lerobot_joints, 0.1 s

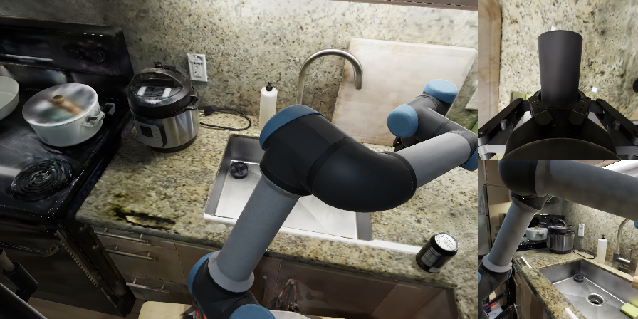R joints -224 -61 77 -105 -90 32, 584 -378 93, -1 1 -100, -97 -24 1, 69. Camera -195 -13 849, 68 14 -72, 20 -98 -1
{"j1.pos": -224.0, "j2.pos": -61.0, "j3.pos": 76.7, "j4.pos": -105.4, "j5.pos": -90.1, "j6.pos": 31.8, "grip.pos": 81}

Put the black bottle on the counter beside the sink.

{"j1.pos": -230.2, "j2.pos": -51.9, "j3.pos": 63.5, "j4.pos": -101.5, "j5.pos": -90.1, "j6.pos": 25.8, "grip.pos": 34}
